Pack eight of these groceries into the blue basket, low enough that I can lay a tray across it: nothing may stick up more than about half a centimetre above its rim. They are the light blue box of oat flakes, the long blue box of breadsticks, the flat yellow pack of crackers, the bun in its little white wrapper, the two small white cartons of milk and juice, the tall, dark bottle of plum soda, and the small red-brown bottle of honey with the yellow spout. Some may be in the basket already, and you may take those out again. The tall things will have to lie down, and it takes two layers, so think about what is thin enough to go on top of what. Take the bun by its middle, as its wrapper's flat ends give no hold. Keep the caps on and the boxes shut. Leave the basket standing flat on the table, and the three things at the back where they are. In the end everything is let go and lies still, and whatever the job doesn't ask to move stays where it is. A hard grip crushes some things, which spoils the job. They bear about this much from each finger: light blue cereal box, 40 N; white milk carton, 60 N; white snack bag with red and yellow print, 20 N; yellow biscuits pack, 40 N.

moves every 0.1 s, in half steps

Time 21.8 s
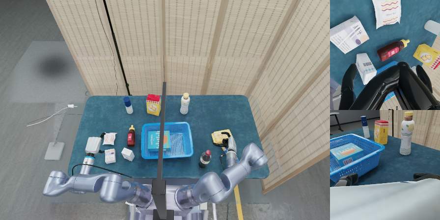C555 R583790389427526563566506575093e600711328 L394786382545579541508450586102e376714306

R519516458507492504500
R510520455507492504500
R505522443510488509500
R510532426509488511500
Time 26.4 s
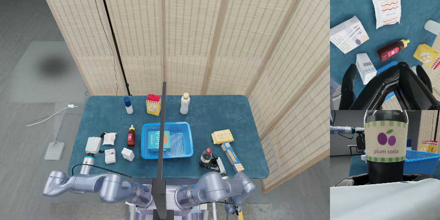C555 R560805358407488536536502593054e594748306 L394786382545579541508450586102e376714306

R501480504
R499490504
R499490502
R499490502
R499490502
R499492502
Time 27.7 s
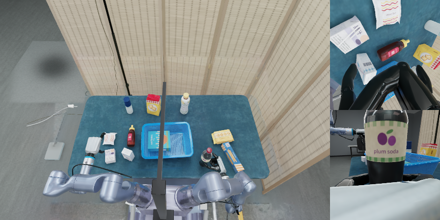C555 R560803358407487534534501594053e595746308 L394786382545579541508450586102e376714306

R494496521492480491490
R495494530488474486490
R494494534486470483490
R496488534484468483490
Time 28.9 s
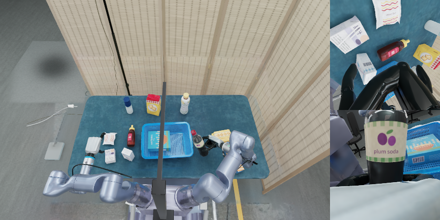C555 R554791377406524475484534593053e584700344 L394786382545579541508450586102e376714306

R483472528484478472490
R475472528486478471490
R473474527489478469490
R465476525489480467490
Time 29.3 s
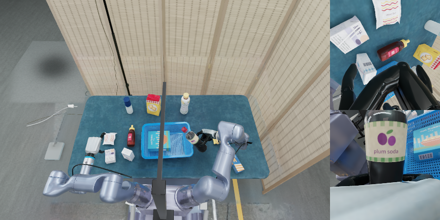C555 R547785381418537457477548585053e567686349 L394786382545579541508450586102e376714306

R461478526492480466490
R453482523494480467490
R450488520496480465490
R445496514499480464490
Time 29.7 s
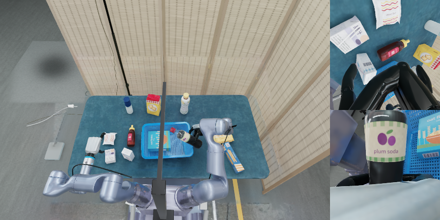C555 R536782385435551444478558579053e546677349 L394786382545579541508450586102e376714306

R443502514501482463490
R443510509501484463490
R443514508504484461490
R448524501508484461490
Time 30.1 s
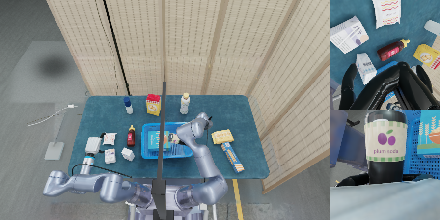C555 R522785385457565437484563576053e521677343 L394786382545579541508450586102e376714306

R449532497510484461490
R459542490509488465490
R469548486511488466490
R483536493510492476490
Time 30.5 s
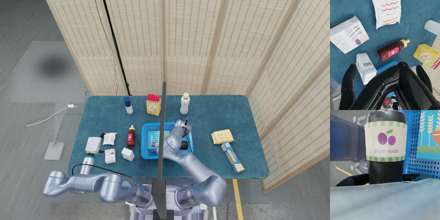C555 R512794380478574437492563577054e500686333 L394786382545579541508450586102e376714306

R494540492510494480490
R499552491512496481490
R496548486507496483490
R500546500507498492490
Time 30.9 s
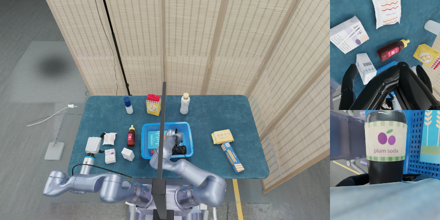C555 R511804376488578439496561579054e492695326 L394786382545579541508450586102e376714306

R504552514508498496490
R505556510
R508552509
R507540511
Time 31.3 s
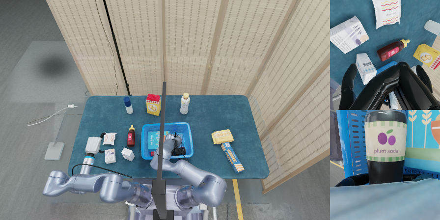C555 R510815377488579440496560580054e492703328 L394786382545579541508450586102e376714306

R507530511
R508520515e510514516
R506514521e512510516
R505514518
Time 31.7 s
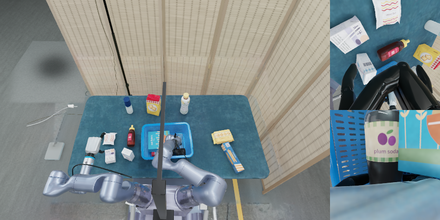C555 R511819378489579440497560580054e493706331 L394786382545579541508450586102e376714306

R504518514
R503512511503500499523
R501504509503500499523
R501500509504500499516
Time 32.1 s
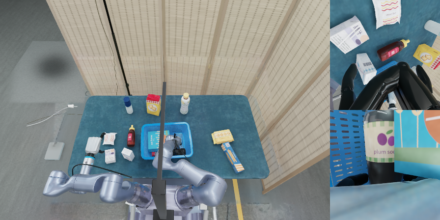C555 R511821378490579440497560580061e494708331 L394786382545579541508450586102e376714306

R501498509504500501505
R501498509
R501498509
R502498507
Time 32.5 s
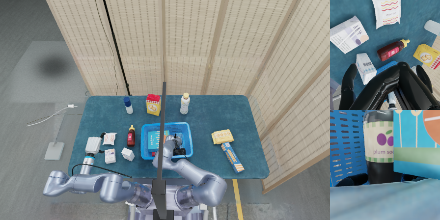C555 R511821378489579440496560580062e494708331 L394786382545579541508450586102e376714306

R504478520
R506460533
R509444538
R511442526
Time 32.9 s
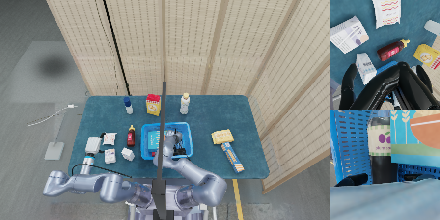C555 R512813384488580441497559581062e494704332 L394786382545579541508450586102e376714306

R507428517499500497514
R504416508499498497514
R502408501500498500518
R503404499500498500513
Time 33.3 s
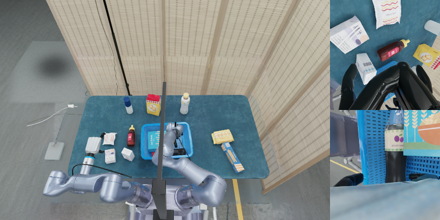C555 R512796386489580441497559581080e494695329 L394786382545579541508450586102e376714306

R502414501501498498513
R502428501500500500510
R503462497498500499506
R503488499e497500495
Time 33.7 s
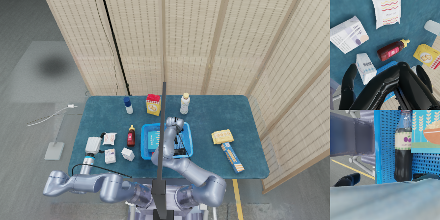C555 R512784386489580441497559581089e494688326 L394786382545579541508450586102e376714306

hold
hold
hold
hold
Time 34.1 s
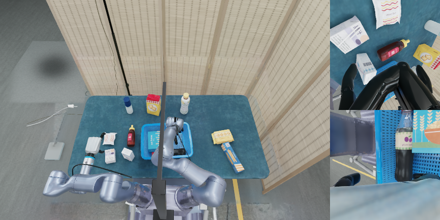C555 R512784386489580441497559580089e494688326 L394786382545579541508450586102e376714306

hold
hold
R527504513505500506500
R555506525507498511500
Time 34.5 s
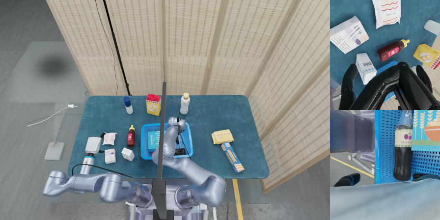C555 R514784387490580441494559581089e495687327 L394786382545579541508450586102e376714306

R542504521506504508500
R535504521506506508500
R549508526506500508500
R567506533508504509500
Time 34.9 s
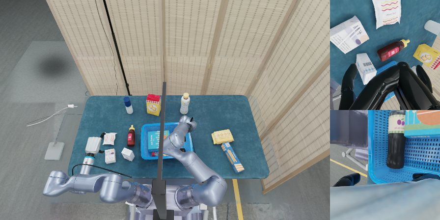C555 R525785392486582445491555583089e504682335 L394786382545579541508450586102e376714306

R538504520504504508500
R540506519504504508505
R553508525506498506505
R568508531508504507500e556502536
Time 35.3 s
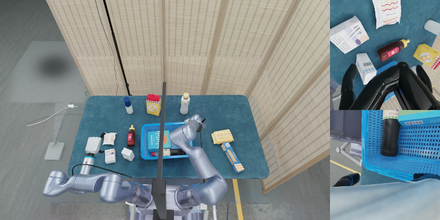C555 R537787397484584448488550586091e517678343 L394786382545579541508450586102e376714306

R538506518505506506500e529508522
R539508516505502504500
R554512523508498502500
R567514527510502503500
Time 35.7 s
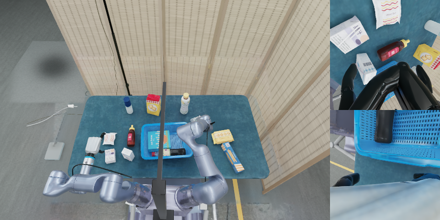C555 R546789401483586451487547587091e525680347 L394786382545579541508450586102e376714306

R539508516505502504500
R538510514507502504500
R555516519511496499500
R567520521512500502500
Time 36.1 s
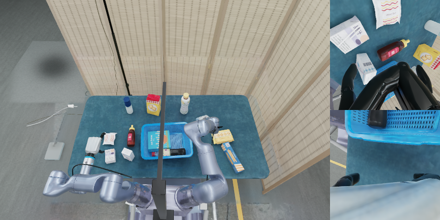C555 R558792405484589457484540590091e534683352 L394786382545579541508450586102e376714306

R540514514508500502500
R541518509509500499500
R555522513512494495500
R570528511514500496500
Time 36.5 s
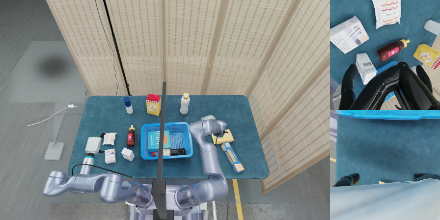C555 R568796408488593464482534592091e540689355 L394786382545579541508450586102e376714306

R544518507509500499500
R538520505511500497500
R551526510519496493500
R566534502519500491500
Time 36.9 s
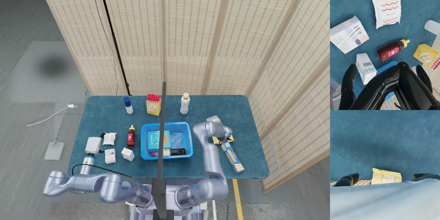C555 R579800410493596474481524595091e545697357 L394786382545579541508450586102e376714306

R542522500512500495500
R534520500512500495500
R539520504516498490500
R541526496513502491500
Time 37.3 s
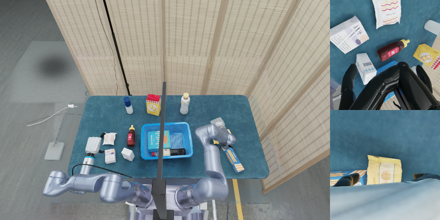C555 R587805410499599483481516597091e549705358 L394786382545579541508450586102e376714306

R530520499513500493500
R521512500509500497500
R517510499508500496500
R517510499508500494500
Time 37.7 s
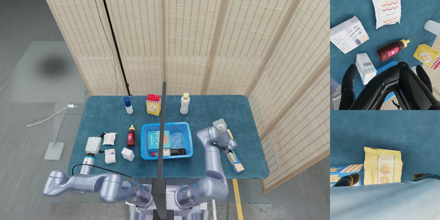C555 R591807410504599490481510598091e551711358 L394786382545579541508450586102e376714306

R514510496508502496500
R513508498506502495500
R511508499505500497500
R511510497505500497500
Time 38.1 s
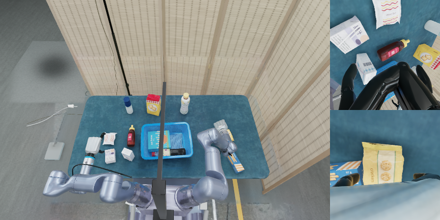C555 R593809410506600494482507598091e552714357 L394786382545579541508450586102e376714306

R511508497506502495500
R505506497
hold
hold
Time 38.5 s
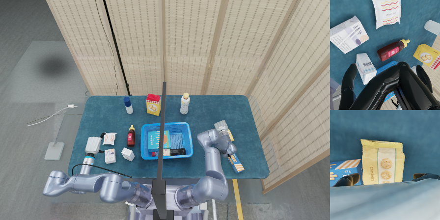C555 R595810410508600496483505598092e552717357 L394786382545579541508450586102e376714306

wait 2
R509510499506500495507
R518518497511502491507
R512530495508502494505
R505534497
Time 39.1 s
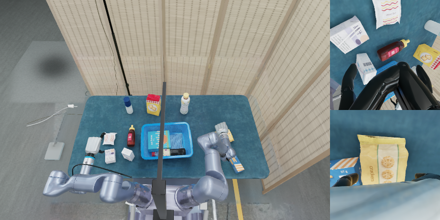C555 R597813409513599501483501599096e553722356 L394786382545579541508450586102e376714306

R503534499
R503536499
R501536498
R501536498
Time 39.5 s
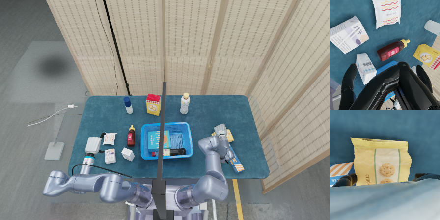C555 R597821410513599502483500599096e555729354 L394786382545579541508450586102e376714306

R501522496500502500460
R501508496500502500460
R500500500500500500460
R499500502500500500460
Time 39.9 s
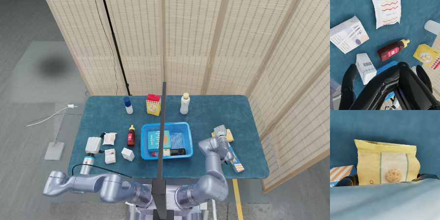C555 R597823409513599502484500599078e555730353 L394786382545579541508450586102e376714306

R499500502500500500460
R499500502500500500460
R500482500
R500464500
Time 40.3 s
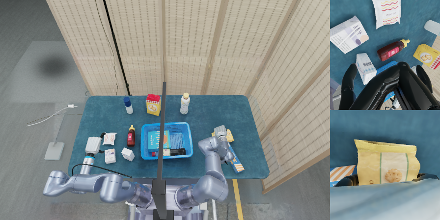C555 R597821408513599501484501599078e555729354 L394786382545579541508450586102e376714306

R500452506
R500452508
R498470506
R498486506
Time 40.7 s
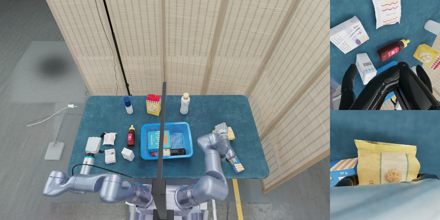C555 R597814409513599502484501599078e553724356 L394786382545579541508450586102e376714306

hold
hold
R501498503
hold
hold
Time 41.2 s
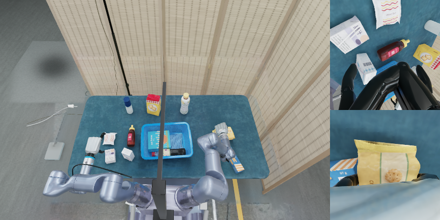C555 R597814409513599502484500599078e553723356 L394786382545579541508450586102e376714306

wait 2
R484486505502488501490
R465470512504478501490
R451462516504468501490
R442460520503464503490
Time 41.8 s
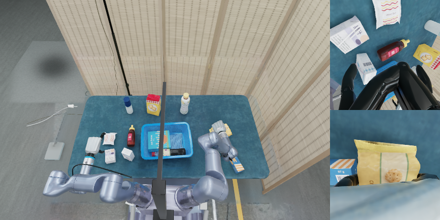C555 R590808411511599506467498594078e554721356 L394786382545579541508450586102e376714306

R440462517503462503490
R441464515503462503490
R438466510503460503490
R437468506501462503490
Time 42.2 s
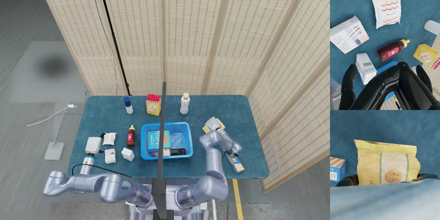C555 R577801414506599510443495582078e555719356 L394786382545579541508450586102e376714306

R435470501501464503490
R433470500501464503490
R456480501501476503490
R456482499502476501490
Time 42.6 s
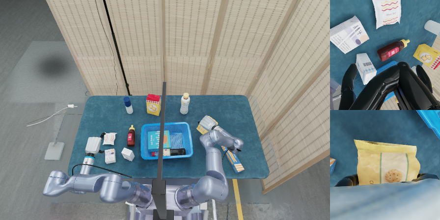C555 R567796414503599512428493569078e555717357 L394786382545579541508450586102e376714306

R444478493499470502490
R451480495501476503490
R451482495501478503490
R440482490500472500490
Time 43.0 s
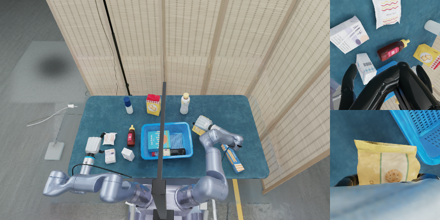C555 R556792413499599512416492553078e553716357 L394786382545579541508450586102e376714306

R445480494501474503490
R446484492501476503490
R439486487500472500490
R441486488502474501490
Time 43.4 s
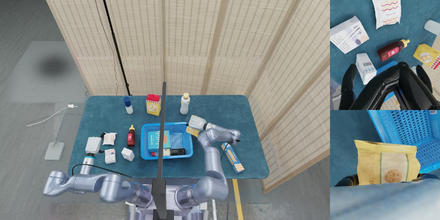C555 R545789411496599512408491538078e551715357 L394786382545579541508450586102e376714306

R441492486502476501490
R434498482500472500490
R438498483500474500490
R443510480500476500490
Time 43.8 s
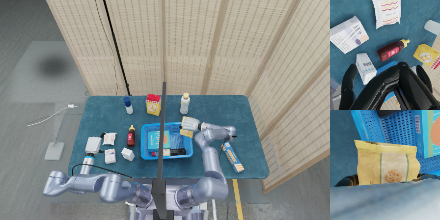C555 R532788408493599512402491519078e547715358 L394786382545579541508450586102e376714306

R438520477501472498490
R440522477501474498490
R456536480503480497490
R466556481502484492490
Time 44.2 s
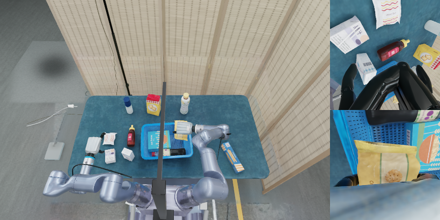C555 R523792404493599512400492504078e544718357 L394786382545579541508450586102e376714306

R471568478500484492490
R483540488501490496490
R497544491499498496490
R502560492502498494490
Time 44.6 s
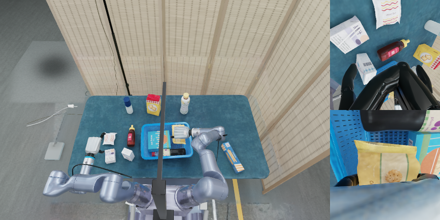C555 R519804401497599512400497496078e544725356 L394786382545579541508450586102e376714306

R502566488500498494490
R502554494
R500548500501500498490
R501540498
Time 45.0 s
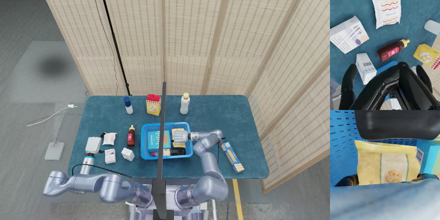C555 R520815400499599512400500495078e547732353 L394786382545579541508450586102e376714306

R501530498
R498516499500500500524
R500508500500500500524
R498502499500500500517
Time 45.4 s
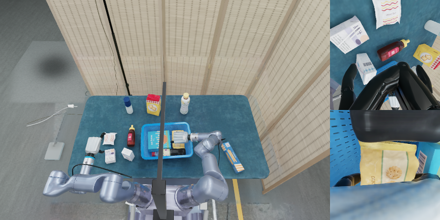C555 R519818400499599513400500495087e548734352 L394786382545579541508450586102e376714306

R501504498500500500505
hold
hold
hold
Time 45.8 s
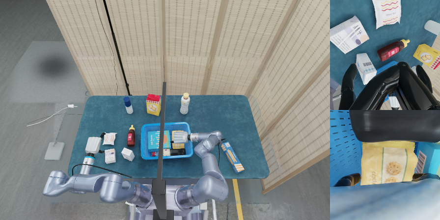C555 R519818400499599513400499495088e548734352 L394786382545579541508450586102e376714306

R501482498
R501460496
R497438501
R493434502
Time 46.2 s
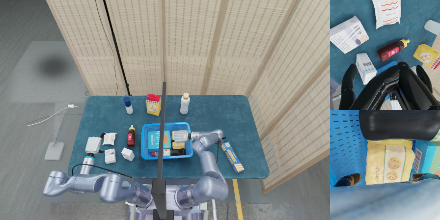C555 R521810399500599512400501496088e544727355 L394786382545579541508450586102e376714306

R493424502
R493416502
R492422504
R493434502
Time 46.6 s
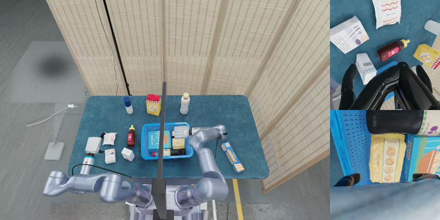C555 R520797399500599512400500496088e539718357 L394786382545579541508450586102e376714306

R496462501
R496484501
R498496499
R497496501
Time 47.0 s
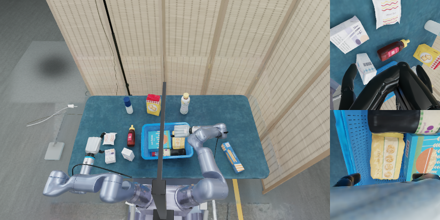C555 R520793399500599512400500495088e538715357 L394786382545579541508450586102e376714306

R497496501
R497496501
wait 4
R513500504501512504500
R529500509501522509500
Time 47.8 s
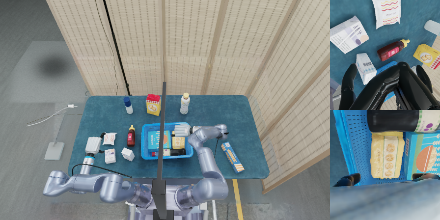C555 R522792400498599513400498500088e539715357 L394786382545579541508450586102e376714306

R542504513503530511500
R546504514504536514500
R549506511502538513500
R547506510503536511500
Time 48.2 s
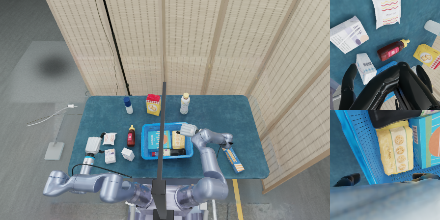C555 R531793402493599516404489525088e544717357 L394786382545579541508450586102e376714306

R547506510503538511500
R548508507503538511500
R549510505503538511500
R547510502501538511500e530502499
